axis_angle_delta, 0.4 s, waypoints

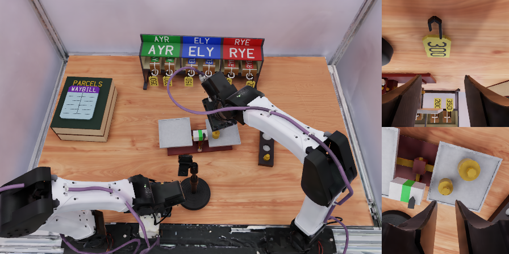R 326 -59 145, 46 17 -87, 37 -93 1, 25. L 151 135 47, 37 1 -93, -3 100 -1, 54. Camera -164 16 965, 50 1 -86, 2 -100 0

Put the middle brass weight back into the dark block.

right position: 0.8 0.6 -1.9; rotation: 0.67 -0.74 -0.07 1.3; gripper: 2.6
left position: 0.2 -1.1 -1.6; rotation: -0.92 0.04 -0.39 0.6; gripper: 5.3
